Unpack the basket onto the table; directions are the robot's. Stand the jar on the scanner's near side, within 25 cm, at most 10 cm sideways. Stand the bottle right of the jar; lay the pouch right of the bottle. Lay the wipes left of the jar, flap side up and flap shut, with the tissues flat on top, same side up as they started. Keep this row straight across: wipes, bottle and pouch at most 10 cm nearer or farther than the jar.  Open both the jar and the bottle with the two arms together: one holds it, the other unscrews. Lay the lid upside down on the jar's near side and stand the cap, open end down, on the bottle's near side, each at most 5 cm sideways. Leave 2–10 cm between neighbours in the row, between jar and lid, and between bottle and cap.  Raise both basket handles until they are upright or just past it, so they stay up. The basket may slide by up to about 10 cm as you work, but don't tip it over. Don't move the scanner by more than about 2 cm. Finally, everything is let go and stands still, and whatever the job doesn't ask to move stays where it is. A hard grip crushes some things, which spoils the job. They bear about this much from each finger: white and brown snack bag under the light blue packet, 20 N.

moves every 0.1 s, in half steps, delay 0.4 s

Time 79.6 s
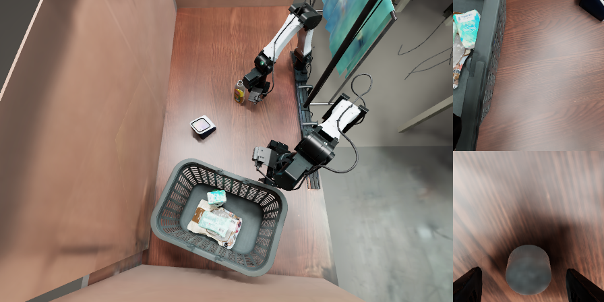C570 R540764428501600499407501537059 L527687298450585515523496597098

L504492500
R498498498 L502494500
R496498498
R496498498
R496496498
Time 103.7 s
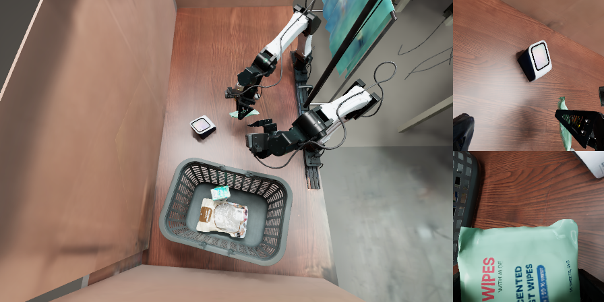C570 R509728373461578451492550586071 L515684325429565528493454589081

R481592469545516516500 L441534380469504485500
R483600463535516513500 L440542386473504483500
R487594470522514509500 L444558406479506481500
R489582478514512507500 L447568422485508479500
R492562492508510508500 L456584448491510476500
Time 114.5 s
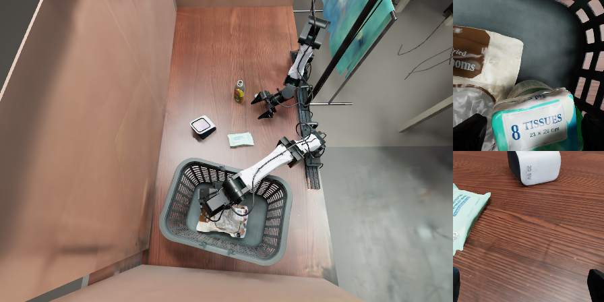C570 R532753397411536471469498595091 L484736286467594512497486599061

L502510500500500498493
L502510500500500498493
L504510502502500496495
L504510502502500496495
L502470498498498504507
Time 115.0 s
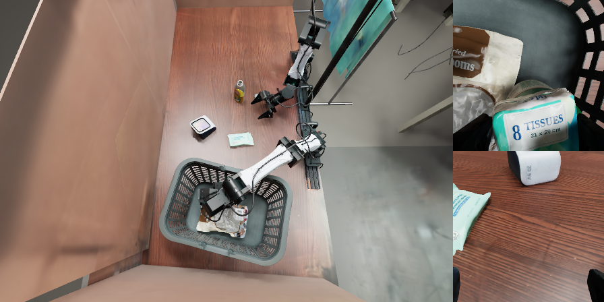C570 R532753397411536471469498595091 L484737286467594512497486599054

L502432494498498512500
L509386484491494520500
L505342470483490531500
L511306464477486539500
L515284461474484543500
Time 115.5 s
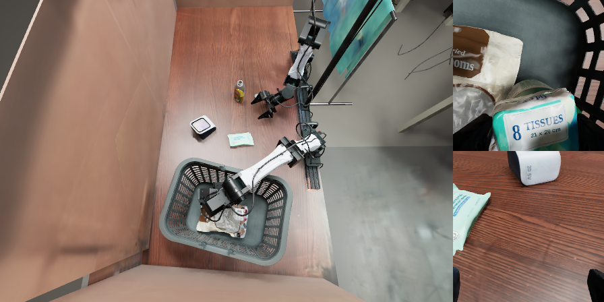C570 R532753397411536471469498595091 L485736287469594513496485599054

L521286483476482543500
L524298503477482539500
L527318535483480535500
L528332555487480533500
L531366583491482528500
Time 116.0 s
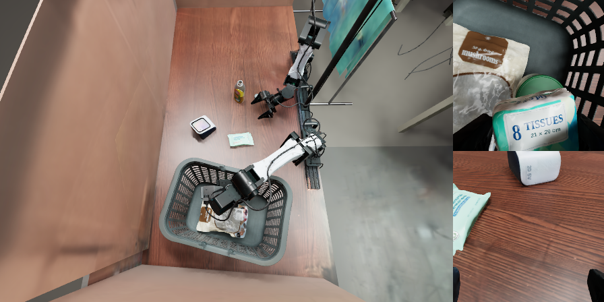C570 R532753397411536471469498595091 L488712283456590503493493600054

L530396601493486524500
L534446615497490516500
L535478619499494514500
L535510621500496510500
L535526623500498508500
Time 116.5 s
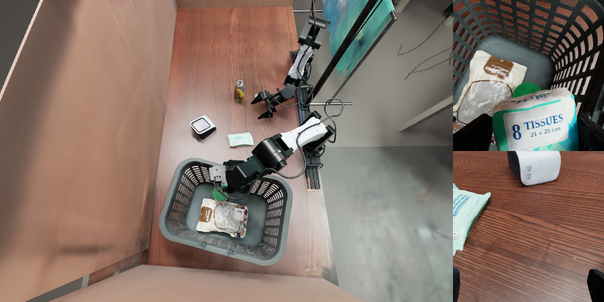C570 R532753397411536471469498595091 L493686295441581492486499599054

L534538617500498504500
L532546609500496502500
L528556593502494500500
L525566585502492496500
L523578573504490492500
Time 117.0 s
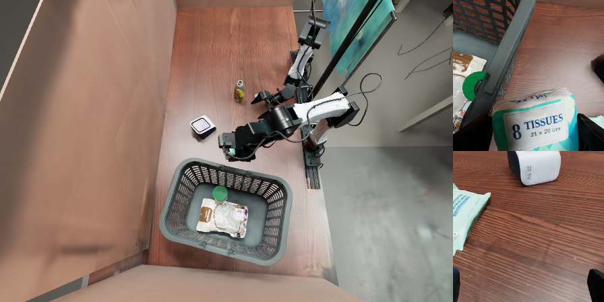C570 R532753397411536471469498595091 L499693323439579496492499600054

L520584565506490490500
L516594555508490488500
L512600550507490486500
L510612550507490482500
L510626550509490478500
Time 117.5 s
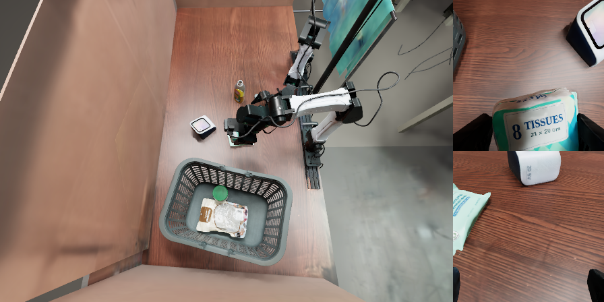C570 R532753397411536471469498595091 L505714344448585500495497600054

L510624546509492478500
L508616542507492480500
L501594532508492488500
L499580524506492492500
L496560512504492498500
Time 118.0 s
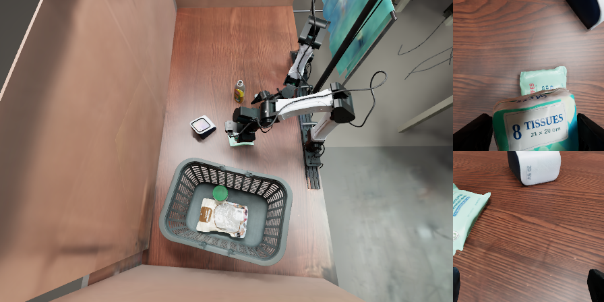C570 R532753397411536471469498595091 L510740356462593504494493600054

L494550508504494500500
L494528504
L492510504
L490498504
L488496504502498504500
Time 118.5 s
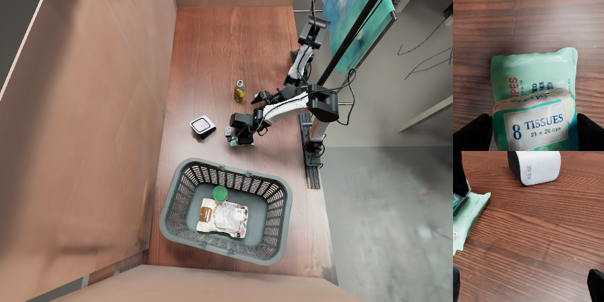C570 R532753397411536471469498595091 L511758360469595505491492599054

L488496504
L488496504
L490496504
L492496504
L492496504
L494496502
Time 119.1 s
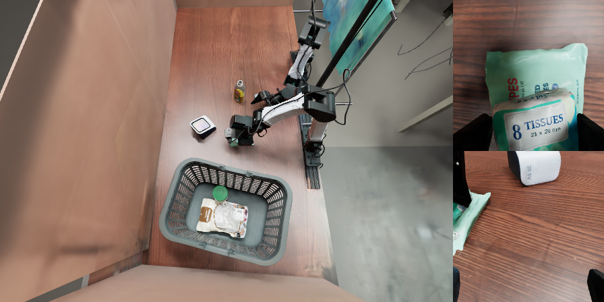C570 R532753397411536471469498595091 L511760360470595505491492599054

L494496500
L494496500
L494496500
L494496500
L494496500
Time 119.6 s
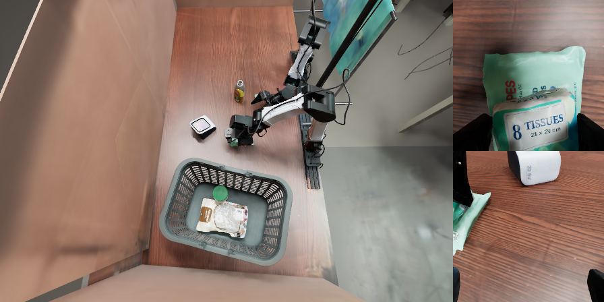C570 R532753397411536471469498595091 L511760360469595505490491599054

L496496500
L496496500
L496496500
L498496500
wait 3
L500500500500498502534
L500500500500500502534
L502500500500500500517
L506502500
L504502500
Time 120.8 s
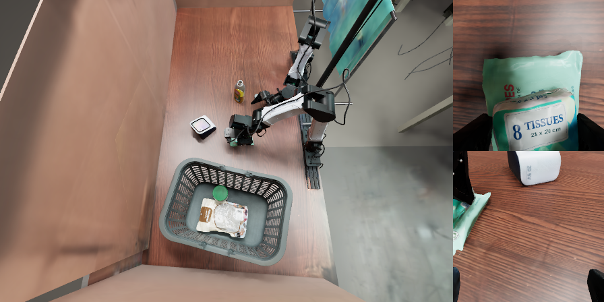C570 R532753397411536471469498595091 L510759360469595505490491599070

L504500500
L504500500
L504502500
L506460496
L510418494500500500500
L497374476499498514500
L477348461497496530500
L484350441493494532500
L491360424489494530500
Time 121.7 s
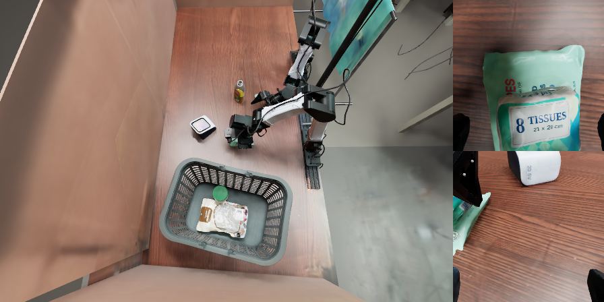C570 R532753397411536471469498595091 L515757360475597505490493599087

L493364416487494531500
L495364414485496531500
L497362412485496531500
L501360414483496531500
L499368410485498529500
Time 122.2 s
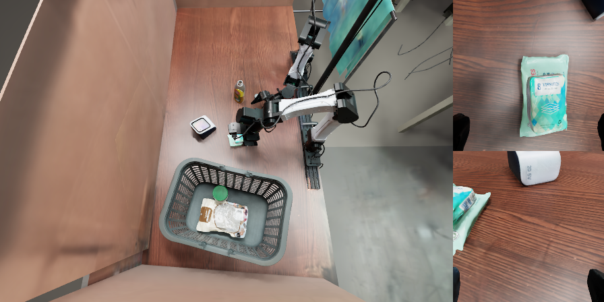C570 R532753397411536471469498595091 L513730351458591502487492599087

L499376410485500527500
L494392404489502520500
L492402404491506516500
L482420397492510512500
L476442391494512508500
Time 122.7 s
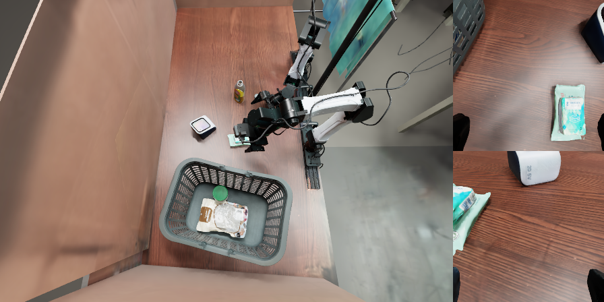C570 R532753397411536471469498595091 L513704332442581492481496598087

L470464385496514502500
L467470379496516500500
L461482379498520498500
L461492381498522498500
L460510397498524496500
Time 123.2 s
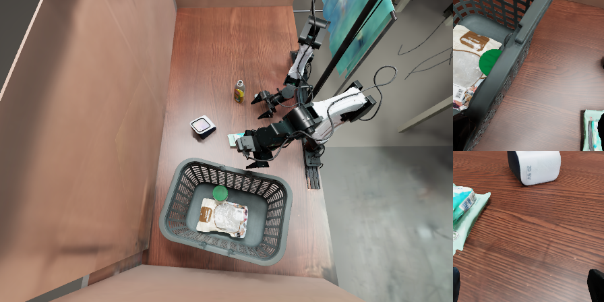C570 R532753397411536471469498595091 L511688309437577488479498598087

L463520411500526494500
L464536435500528492500
L464548445500528492500
L467568469502530488500
L469580481501532486500
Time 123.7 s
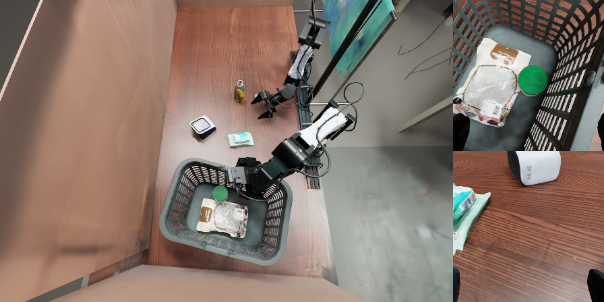C570 R532753397411536471469498595091 L504689286441581494486497599087

L472596501503534484500
L473606517503536484500
L473614531505538480500
L469624539507540478500
L471636537509538474500
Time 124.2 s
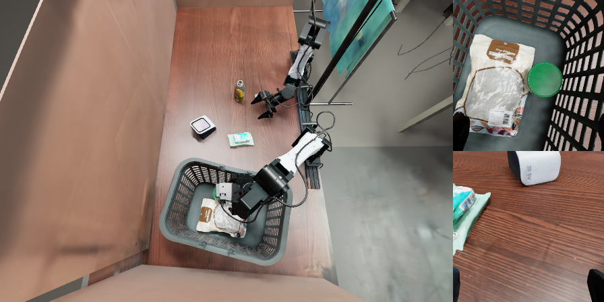C570 R532753397411536471469498595091 L497703279451587506502494600087

L477636533509536474500
L485586517501526486500
L492540502498516496500
L500508498498508500500
L500506498498506500500
